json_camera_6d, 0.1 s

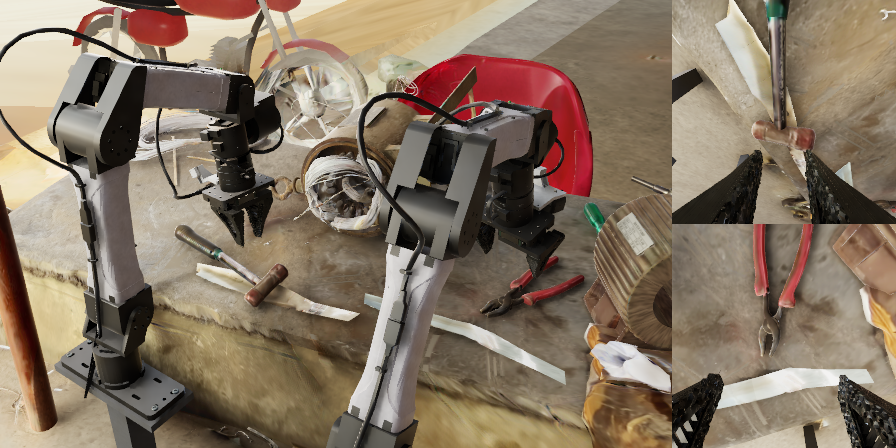R 269 51 1114, 16 73 67, 69 40 -60, 89. L -144 17 1201, 12 89 44, 75 -37 55, 35. Camera 757, 0 -85 -53
{"right": {"position": [0.269, 0.051, 1.114], "rotation": [0.705, -0.555, 0.442, 0.691, 0.400, -0.602], "gripper": 0.089}, "left": {"position": [-0.144, 0.017, 1.201], "rotation": [-0.654, -0.261, 0.710, 0.747, -0.372, 0.551], "gripper": 0.035}}

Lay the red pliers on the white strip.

{"right": {"position": [0.293, 0.060, 1.166], "rotation": [0.762, -0.507, 0.402, 0.625, 0.415, -0.661], "gripper": 0.089}, "left": {"position": [-0.158, 0.003, 1.184], "rotation": [-0.676, -0.318, 0.665, 0.735, -0.354, 0.578], "gripper": 0.036}}
